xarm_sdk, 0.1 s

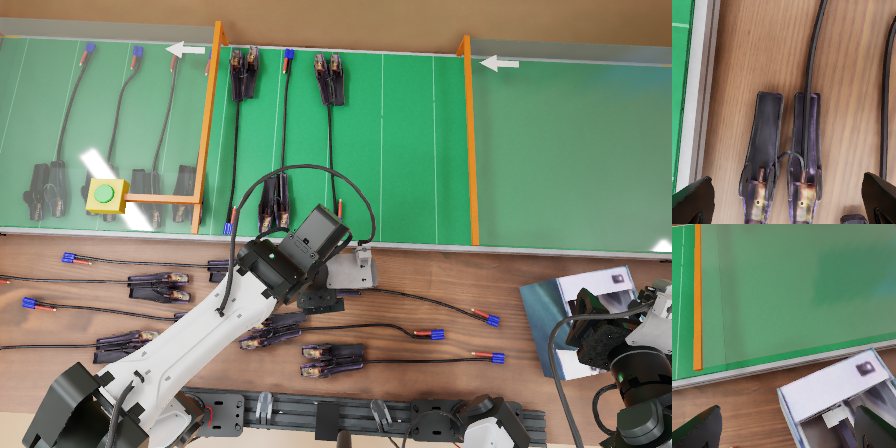R 193 -370 282, 75 -17 -64, -21 -98 1, 65. L 240 -3 99, 6 -36 -93, -99 -13 -1, 73. Camera 145 3 858, 25 -1 -97, 3 -100 2
right.set_servo_cartesian([193.3, -370.0, 281.8, 178.8, -50.6, -11.4])
right.set_gripper_position(585)
left.set_servo_cartesian([240.0, -3.1, 99.0, -179.1, -21.4, -82.7])
left.set_gripper_position(659)

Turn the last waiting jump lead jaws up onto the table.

right.set_servo_cartesian([193.3, -370.0, 281.8, 178.7, -50.6, -11.3])
right.set_gripper_position(596)
left.set_servo_cartesian([235.9, 36.8, 127.2, -179.8, -23.8, -71.7])
left.set_gripper_position(670)
